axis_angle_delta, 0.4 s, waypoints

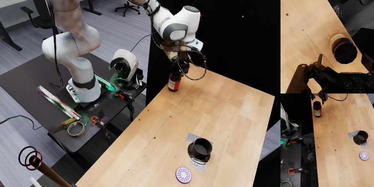R 352 380 155, -1 2 -100, -84 54 2, 88. Camera 664 -313 762, -44 51 -74, 76 65 0

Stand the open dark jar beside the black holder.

position: -1.4 0.5 -0.3; rotation: -0.53 0.24 -0.81 1.9
